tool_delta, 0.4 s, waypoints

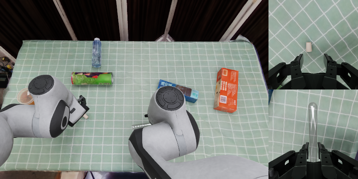R 88 717 131, 1 100 0, 16 0 -99, 19. L -258 758 182, 0 100 -1, -64 -1 -77, 46. Camera 834, 0 93 37, 100 0 0

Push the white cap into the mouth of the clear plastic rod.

R507502497500499497482 L502487506500499500501
